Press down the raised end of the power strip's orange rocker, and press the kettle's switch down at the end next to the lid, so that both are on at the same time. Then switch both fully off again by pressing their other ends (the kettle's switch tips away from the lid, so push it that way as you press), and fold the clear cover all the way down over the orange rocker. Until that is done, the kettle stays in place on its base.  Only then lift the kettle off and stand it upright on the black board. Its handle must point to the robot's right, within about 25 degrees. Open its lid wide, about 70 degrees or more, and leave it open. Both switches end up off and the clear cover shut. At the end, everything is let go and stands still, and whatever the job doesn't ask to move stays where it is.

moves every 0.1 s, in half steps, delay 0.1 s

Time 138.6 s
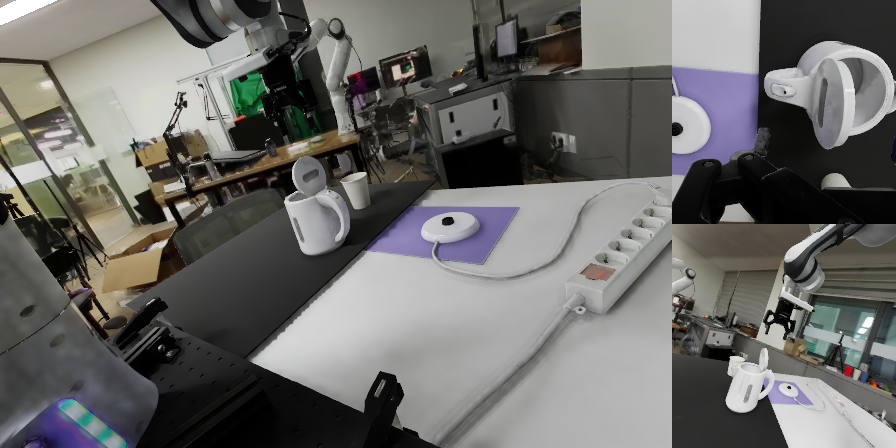C521 R474519451499600499420500560087e437409346

hold
hold
hold
hold
hold
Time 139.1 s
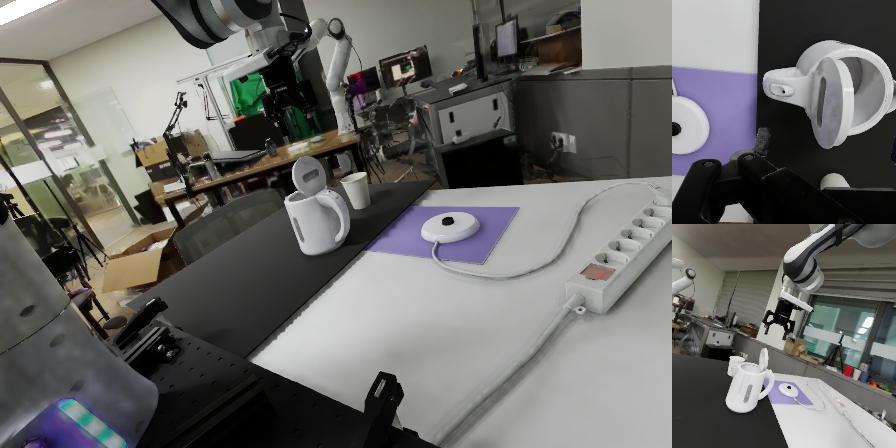C521 R474520451499600499420500560087e437409346

hold
hold
hold
hold
hold
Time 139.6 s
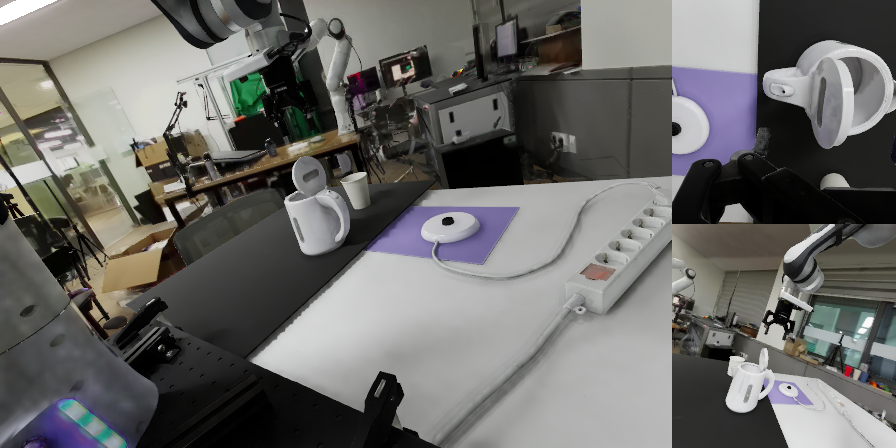C521 R474520451499600499420500560087e437409346

hold
hold
hold
